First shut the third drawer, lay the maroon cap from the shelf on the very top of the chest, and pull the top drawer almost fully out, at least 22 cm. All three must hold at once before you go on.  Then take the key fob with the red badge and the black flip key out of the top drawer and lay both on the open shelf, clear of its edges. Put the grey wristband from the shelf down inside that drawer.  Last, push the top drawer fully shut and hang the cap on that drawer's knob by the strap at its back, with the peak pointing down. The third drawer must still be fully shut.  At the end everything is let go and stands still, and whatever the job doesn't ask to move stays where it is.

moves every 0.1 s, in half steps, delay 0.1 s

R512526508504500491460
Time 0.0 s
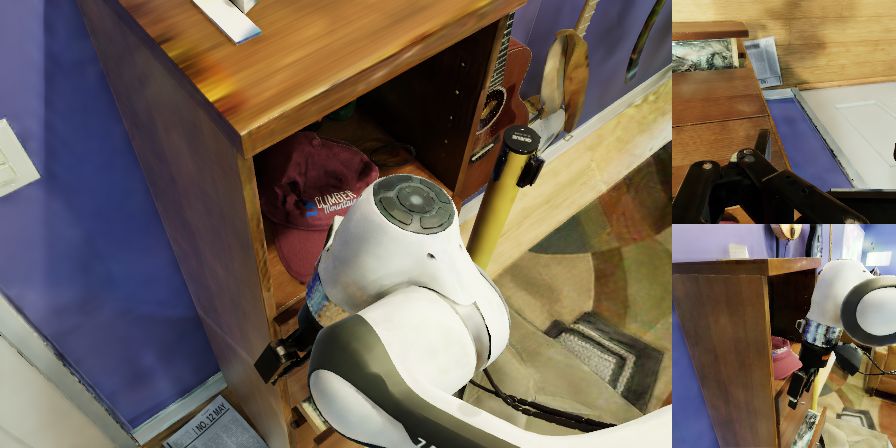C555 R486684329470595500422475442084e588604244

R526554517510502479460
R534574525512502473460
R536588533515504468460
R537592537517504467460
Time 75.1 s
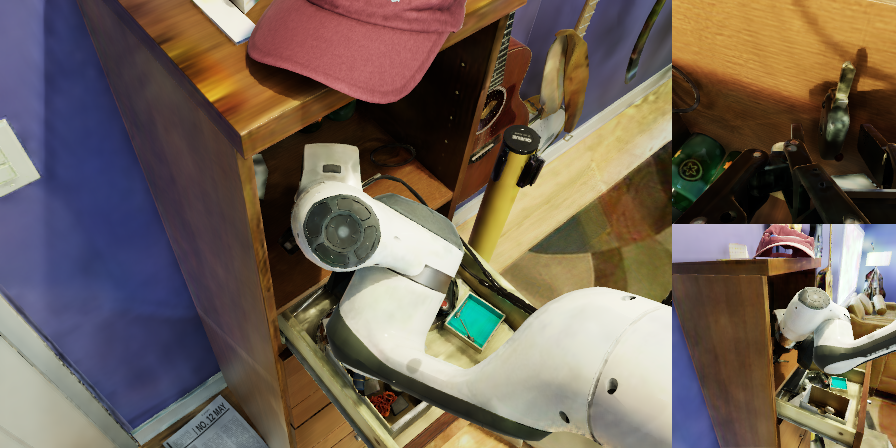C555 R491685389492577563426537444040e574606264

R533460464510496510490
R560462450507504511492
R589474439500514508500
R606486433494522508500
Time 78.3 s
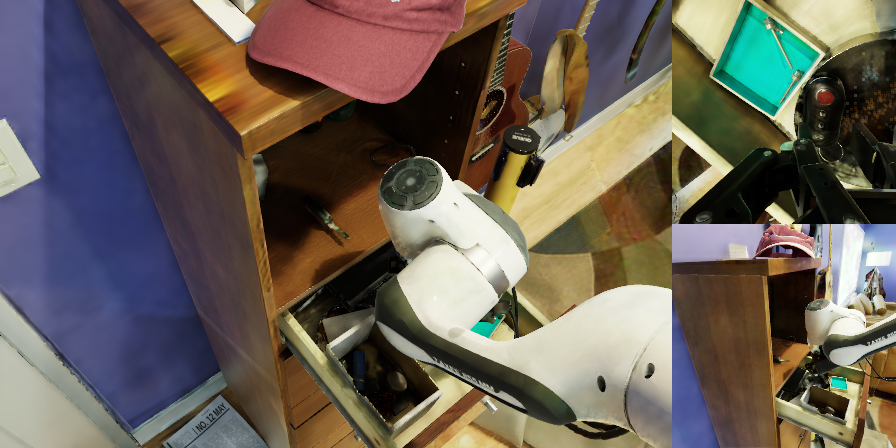C555 R539713372526595517404523515031e577606263

R497510503
R498508500
R498506500
R498506500
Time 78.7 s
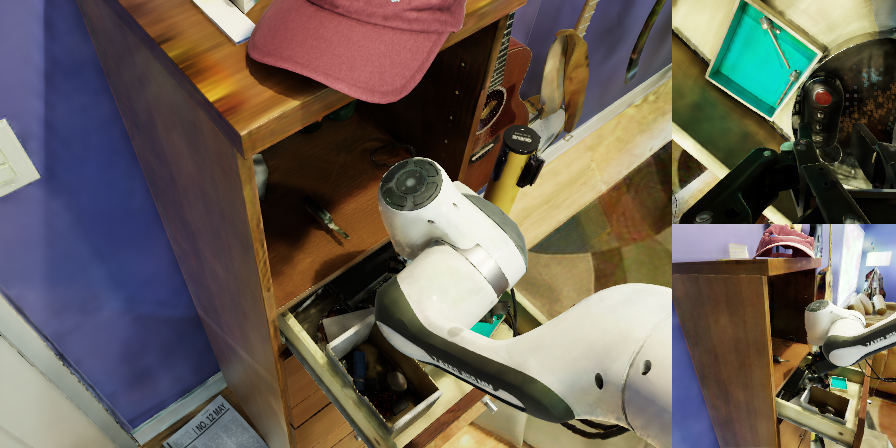C555 R539713373525595518404523515031e577606264

R500506500
R499506496
R499506494
R496504493
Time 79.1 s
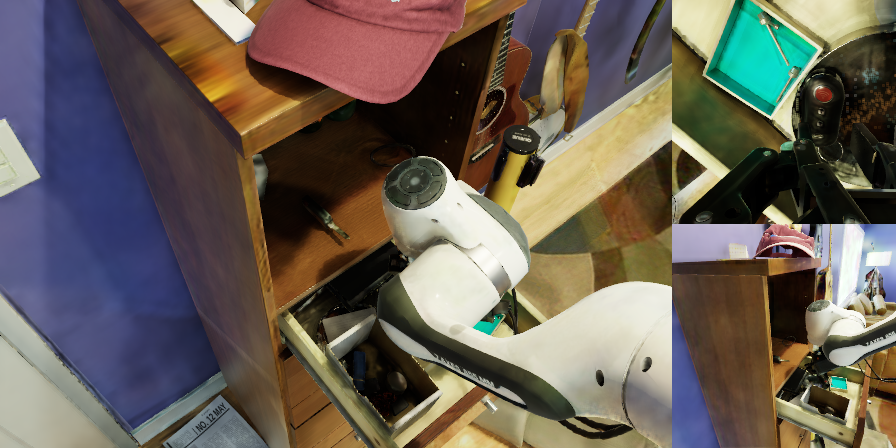C555 R539714373524596518404521516031e577606264

R497500495
R497498497
R497498497
R500498498
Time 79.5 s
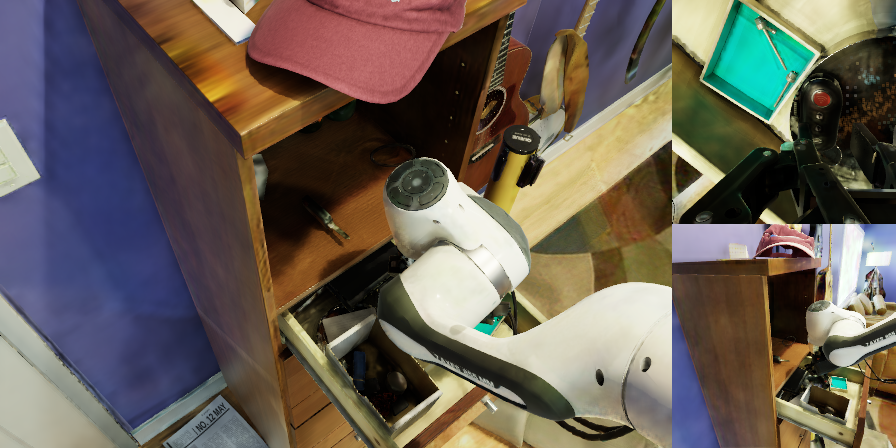C555 R539714373523596517403521516031e577606264

hold
hold
hold
hold
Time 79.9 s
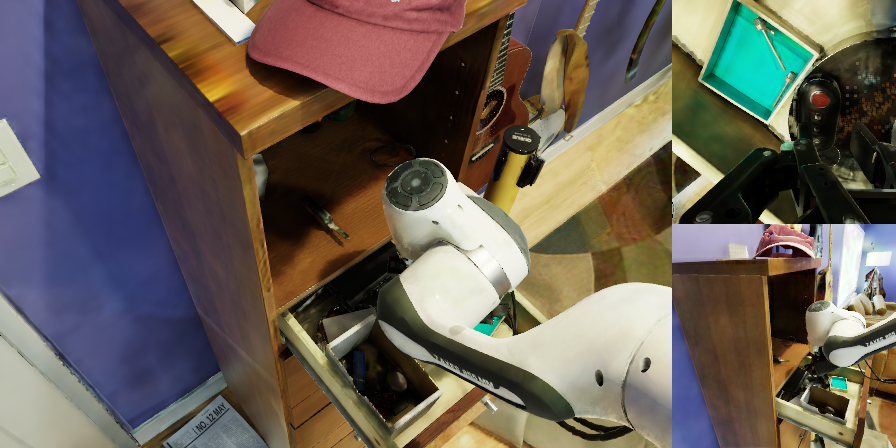C555 R539714373523596517403521516031e577606264

hold
hold
hold
R500506498500500500513
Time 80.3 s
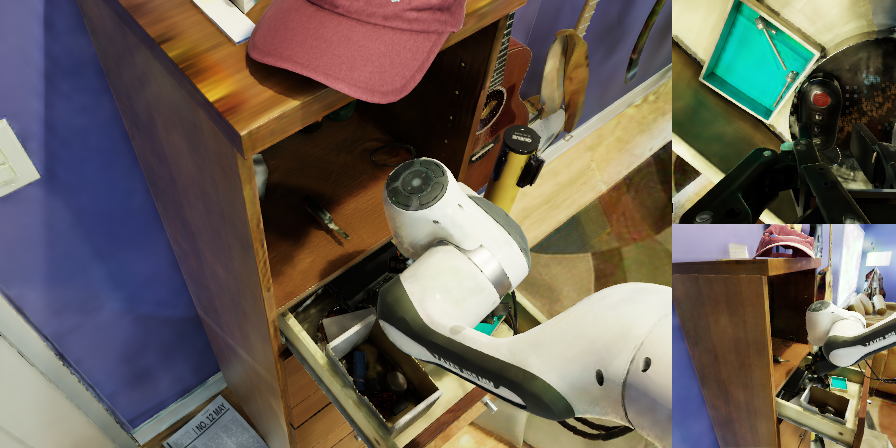C555 R539714373523596517403521515031e577606264

R500514498500500500513
R500518498500500500511
R500522500
R500524502
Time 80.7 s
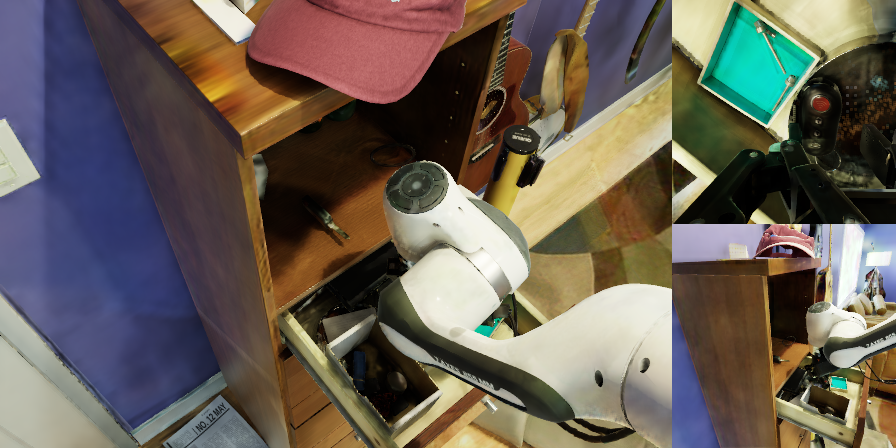C555 R539716372523596517403521515044e577606264

R501524504
R499526506
R499524506
R498520509
